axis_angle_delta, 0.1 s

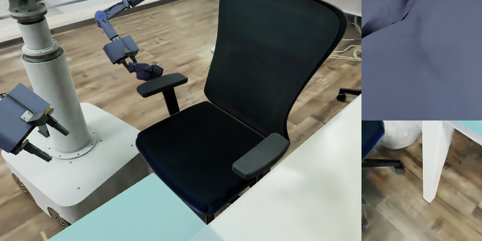R 373 -300 873, 62 33 -71, 48 -88 1, 81. L 13 314 678, 71 -5 -71, -7 -100 -1, 43. Camera 906 -510 1353, -46 62 -64, 80 60 0

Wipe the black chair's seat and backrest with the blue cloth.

right position: 0.0 0.0 0.0; gripper: 8.2
left position: 0.4 -0.6 -1.5; rotation: -0.25 -0.33 -0.91 0.2; gripper: 3.0
